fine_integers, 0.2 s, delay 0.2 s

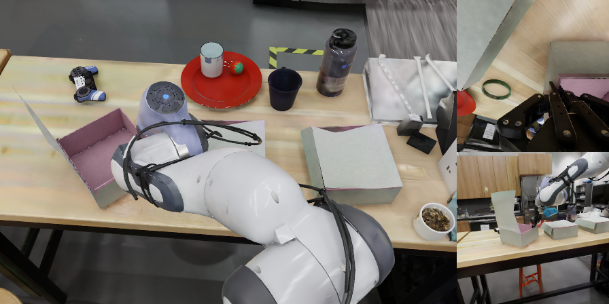R 665 167 92, 41 14 -90, -34 94 -1, 5. Camera 5 175 941, 55 -19 -81, -32 -95 0
66464,16679,9162,-4694,26574,924,453

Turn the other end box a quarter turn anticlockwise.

71339,16763,9434,-9910,25247,2288,4
